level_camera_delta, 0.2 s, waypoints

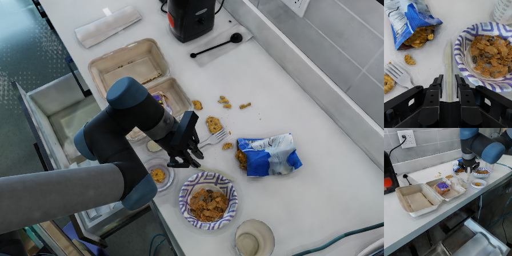R 11 756 296, 54 82 -20, -36 1 -93, 19. Camera 815, 0 89 46, 100 0 0

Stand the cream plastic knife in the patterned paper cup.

R494511501500500500501
